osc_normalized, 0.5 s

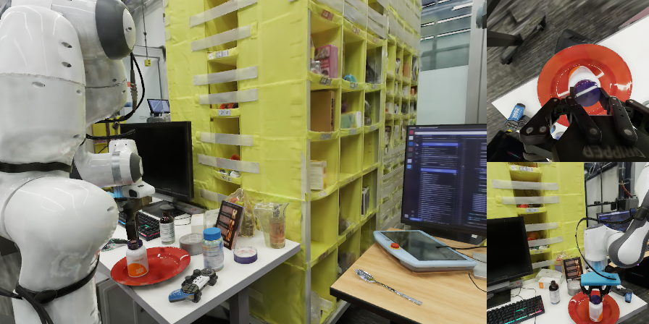R 353 278 110, 1 -1 -100, 68 73 0, 46. Camera -197 -475 489, 85 50 -14, 50 -86 -4

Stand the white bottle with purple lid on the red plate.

[0.007, -0.007, 0.078, 0.001, 0.010, -0.005, -1.00]
